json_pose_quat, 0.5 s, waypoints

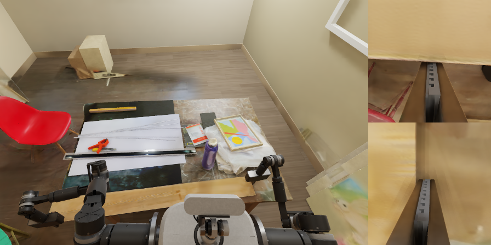R 425 -395 13, -1 -1 -100, 18 -98 0, 0. L 130 828 5, 0 -1 -100, 19 -98 1, 0. Camera -104 77 1237, 65 1 -76, 3 -100 1
{"right": {"position": [0.425, -0.395, 0.013], "rotation": [0.002, 0.996, 0.090, -0.007], "gripper": 0.000}, "left": {"position": [0.130, 0.828, 0.005], "rotation": [0.005, 0.995, 0.096, 0.000], "gripper": 0.000}}

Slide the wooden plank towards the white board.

{"right": {"position": [0.407, -0.273, 0.014], "rotation": [-0.002, 0.993, 0.114, -0.005]}, "left": {"position": [0.157, 0.942, 0.005], "rotation": [0.004, 0.997, 0.071, -0.002]}}
